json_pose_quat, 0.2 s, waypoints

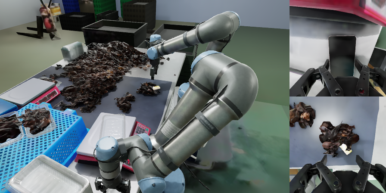R 282 -559 127, 0 0 -100, 0 -100 0, 88. L 217 314 11, 0 0 -100, -98 -21 0, 78. Camera -27 661 800, 25 -79 -56, -95 -30 0
{"right": {"position": [0.282, -0.559, 0.127], "rotation": [0.000, 1.000, 0.001, 0.000], "gripper": 0.088}, "left": {"position": [0.217, 0.314, 0.011], "rotation": [0.001, -0.777, 0.630, 0.002], "gripper": 0.078}}

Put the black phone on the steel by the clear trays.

{"right": {"rotation": [0.000, 1.000, 0.001, -0.001]}, "left": {"position": [0.217, 0.314, 0.012], "rotation": [-0.001, -0.776, 0.630, 0.002], "gripper": 0.088}}
